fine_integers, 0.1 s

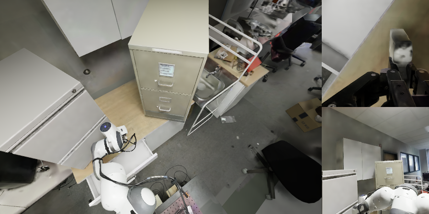R 719 74 86, 0 -6 -100, 77 63 -4, 15. Camera 284 -8 1178, 42 -28 -86, -55 -83 0
71865,7376,8570,13327,28142,-867,1470

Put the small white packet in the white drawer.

65513,8274,9163,12242,29335,-17,20
